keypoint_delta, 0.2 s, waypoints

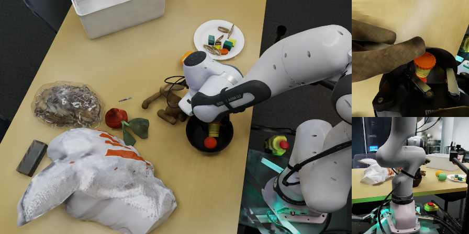R 131 1032 484, 24 95 -20, 95 -27 -14, 62. Camera 1074, -1 89 46, 100 1 0

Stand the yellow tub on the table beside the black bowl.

R505506497491501498501502500
